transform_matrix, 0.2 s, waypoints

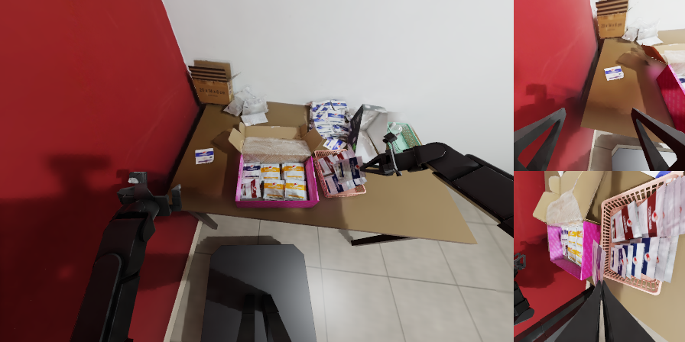R 497 -375 169, 20 62 -76, 7 -78 -62, 2. L 416 311 195, 85 12 -52, 4 -99 -15, 99. Base. Camera 219 24 637, 50 -2 -87, -2 -100 2
right matrix: 0.977 0.069 0.203 0.497 -0.074 -0.781 0.620 -0.375 0.202 -0.621 -0.758 0.169; gripper: 0.002
left matrix: 0.528 0.045 0.848 0.416 -0.101 -0.988 0.115 0.311 0.843 -0.146 -0.517 0.195; gripper: 0.099
base: 0.000 0.000 0.000

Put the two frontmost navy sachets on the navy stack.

right matrix: 0.976 0.073 0.204 0.498 -0.070 -0.786 0.614 -0.376 0.205 -0.614 -0.762 0.171; gripper: 0.000
left matrix: 0.527 0.042 0.849 0.417 -0.101 -0.989 0.112 0.311 0.844 -0.145 -0.517 0.194
base: 0.000 0.000 -0.001
